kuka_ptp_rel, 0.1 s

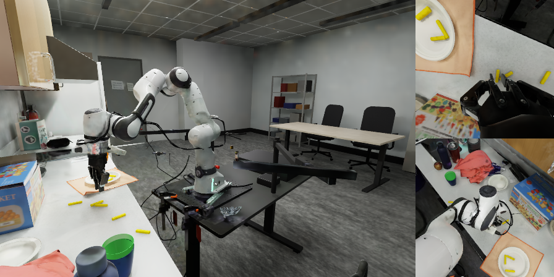R joints 107 -22 -115 -125 -33 132 3, 547 -109 203, 2 -8 -100, -16 98 -8, 29. Camera 811 850 612, -68 -70 -21, -71 70 0

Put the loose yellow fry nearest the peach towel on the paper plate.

PTP_REL {A1 0.14, A2 -0.74, A3 0.02, A4 0.61, A5 0.35, A6 -0.32, A7 -0.18}
GRIP(28.6)
